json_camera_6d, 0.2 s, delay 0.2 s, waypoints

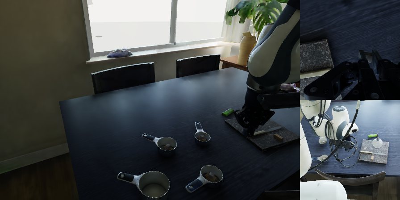R 337 110 637, -1 89 45, -99 7 -15, 15. Camera 483, 0 -89 -45
{"arm": {"position": [0.337, 0.110, 0.637], "rotation": [0.167, 0.444, -0.880, -0.986, 0.069, -0.152], "gripper": 0.015}}

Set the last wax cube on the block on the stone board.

{"arm": {"position": [0.409, 0.090, 0.654], "rotation": [0.249, 0.440, -0.863, -0.968, 0.112, -0.222], "gripper": 0.000}}
